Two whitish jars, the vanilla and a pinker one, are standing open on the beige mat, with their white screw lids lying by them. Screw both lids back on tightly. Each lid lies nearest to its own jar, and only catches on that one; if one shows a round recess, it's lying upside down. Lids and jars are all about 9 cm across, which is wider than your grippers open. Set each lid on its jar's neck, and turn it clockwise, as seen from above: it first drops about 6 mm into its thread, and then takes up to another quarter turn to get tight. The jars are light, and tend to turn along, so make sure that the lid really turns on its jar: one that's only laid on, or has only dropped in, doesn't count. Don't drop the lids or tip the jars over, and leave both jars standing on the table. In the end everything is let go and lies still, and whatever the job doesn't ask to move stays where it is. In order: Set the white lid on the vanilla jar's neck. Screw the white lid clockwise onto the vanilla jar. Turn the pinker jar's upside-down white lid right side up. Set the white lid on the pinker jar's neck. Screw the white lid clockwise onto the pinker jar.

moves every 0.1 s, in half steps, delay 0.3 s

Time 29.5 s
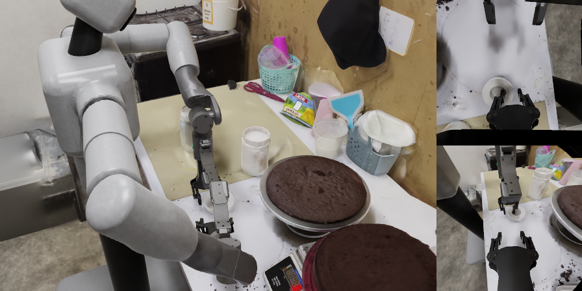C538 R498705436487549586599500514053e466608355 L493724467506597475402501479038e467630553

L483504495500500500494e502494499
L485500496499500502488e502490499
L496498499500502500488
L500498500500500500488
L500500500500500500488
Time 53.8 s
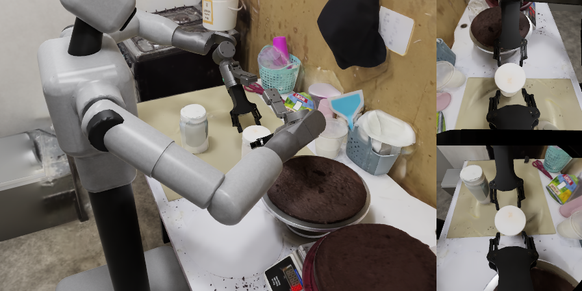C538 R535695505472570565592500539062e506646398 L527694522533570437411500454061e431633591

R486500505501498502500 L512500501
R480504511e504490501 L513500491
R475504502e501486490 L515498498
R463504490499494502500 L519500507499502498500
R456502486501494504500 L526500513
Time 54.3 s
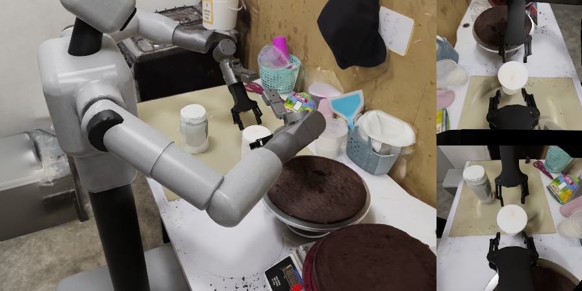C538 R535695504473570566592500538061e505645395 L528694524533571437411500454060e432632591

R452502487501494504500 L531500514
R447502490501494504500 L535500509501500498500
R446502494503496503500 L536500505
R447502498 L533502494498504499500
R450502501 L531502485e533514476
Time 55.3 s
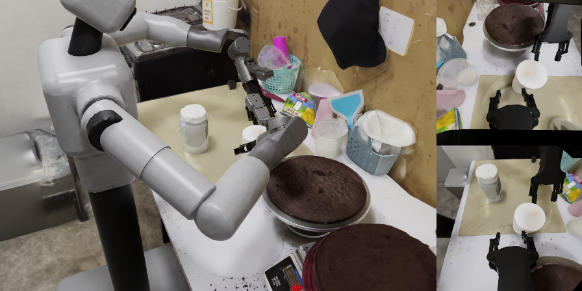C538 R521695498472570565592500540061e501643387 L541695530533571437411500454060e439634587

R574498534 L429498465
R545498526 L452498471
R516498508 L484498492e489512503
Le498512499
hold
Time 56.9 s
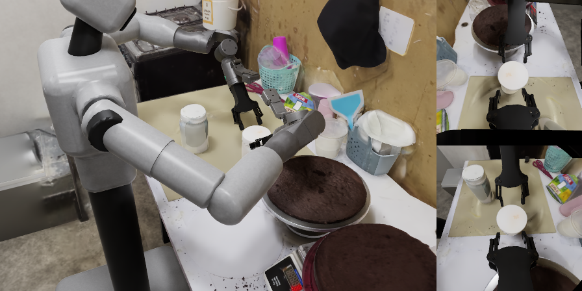C538 R535695503473571565592500538062e505643394 L529694524532571437411499454061e433635590

R442504491501494504500 L536500505
R445502498 L536500495
R444502502501496502500 L534500488498504499500
R459500506 L518500480498506499500
R475500508 L502498476498506499500e511512490
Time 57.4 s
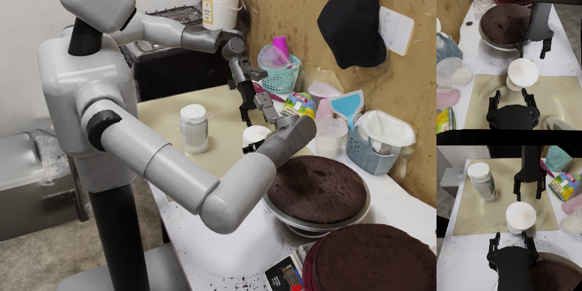C538 R528695498474571566593499538062e503641388 L537695530533571438412500453061e437636588

R488498507 L495498474496506499500e503512495
R490498508 L493498473496504501500
R490498508 L492498475496504501500
R490498508 L492498475496506501500
R490498508 L492498475496506501500
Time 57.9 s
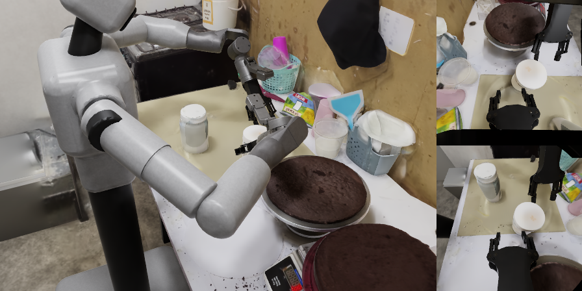C538 R524696498473571565592499538060e501641386 L540695531534571438412501453059e440636586

R492498508 L492498475496506501500
R489498495 L503496488498504501500
R486496482499498502500 L514492502498500499500
R508496479 L494492507
R533496484 L472492513
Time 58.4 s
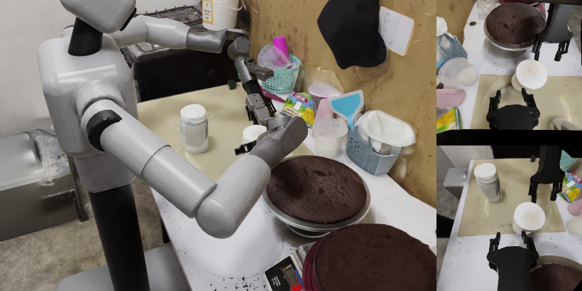C538 R523696498473570565592500539060e501641386 L540695531533571438411500454059e439636586

R555496502 L451496497
R563498521 L440498478
R544498528 L456500470
R522498526 L479500472
R493500525501498502500 L495500474
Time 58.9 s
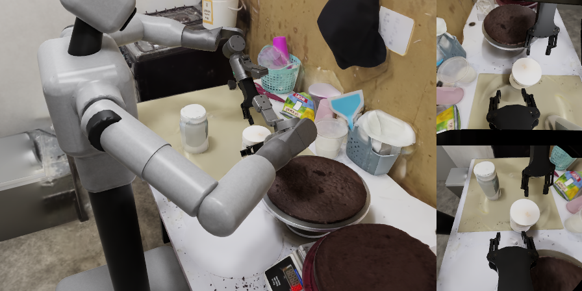C538 R531695497471570565592501540060e502641387 L533694530534571438412501453059e435636589

R477504523501496504500 L502500476500502500500e506518493
R474504512 L509500482e511516490
R467504506 L512500485496504499500
R456504501501494502500 L519500491497504497500
R451502497503494503500 L524502494
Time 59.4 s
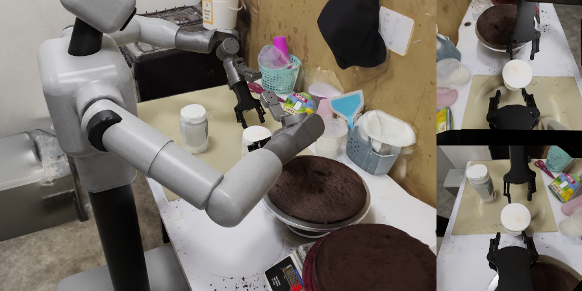C538 R534695501472570565592500539061e505642392 L531694526533571438412500453061e433638590

R447502498503494505500 L526502495498502499500
R446502500501494504500 L523502490
R455502505501494504500 L514502485
R463502509503494505500 L503500480
R468502510503494505500 L500500477499506498500
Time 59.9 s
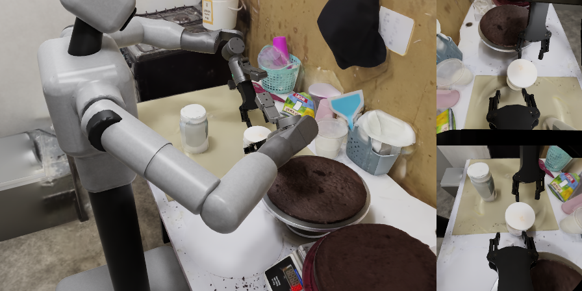C538 R530695498475571566593498537062e503641388 L536694529533571437412499453061e436638588

R470500511503492505500e505496505 L500500477498506499500
R470500511503492505500 L498500477
R472502511501494504500 L498500477
R472502511501494504500 L498500477
R472500511501494504500 L498500477
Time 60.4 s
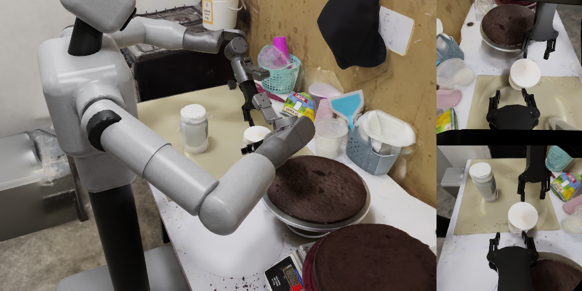C538 R529695498474571566592499538062e502641387 L537694529533571437411500454061e437638587

R475500510501494504500 L497498479
R476500506501494504500 L496498482
R479500501501496504500 L498498491499502498500
R485500494 L498498501
R492488490 L496484507500500500500
R502476484500500500500 L496472514
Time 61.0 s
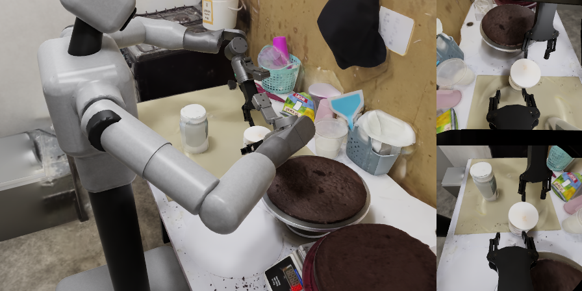C538 R528695498473571565592499538062e502640387 L537694529533571437411500454060e437637587

R510452478 L496450522
R509434475 L493434525
R510432470 L485430525
R508438463 L479434525
R507456467 L479454524
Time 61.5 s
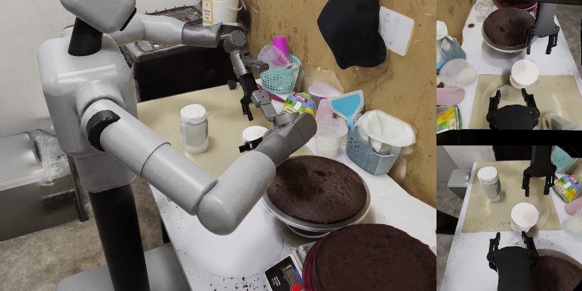C538 R527687494471570565592501540061e501637384 L535686533532571437411499454060e435634589

R504470476 L485470517
R502486486 L490486508
R503496495 L498494501
hold
hold
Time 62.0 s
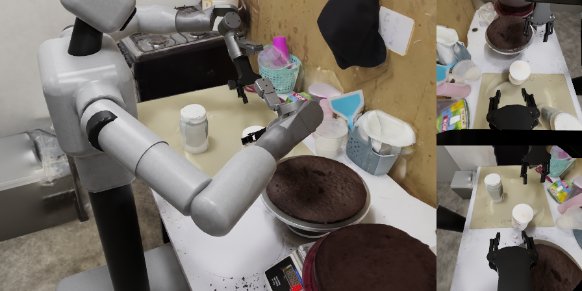C538 R528677487472570565592500540061e499632379 L531676538533571437411500454060e431630592

hold
hold
hold
hold
hold
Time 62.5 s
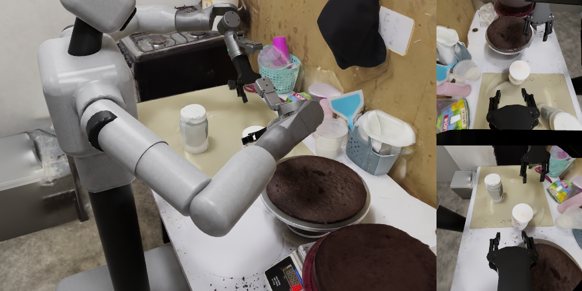C538 R528677487472570565592500540061e499632379 L531676538533571437411500454060e430630592

hold
hold
hold
hold
hold
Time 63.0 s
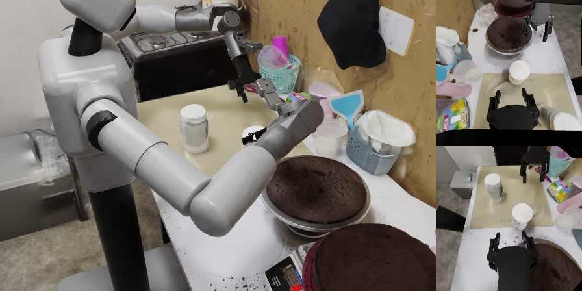C538 R528677487472570565592500540061e499632379 L531676538533571437411500454060e430630592

done
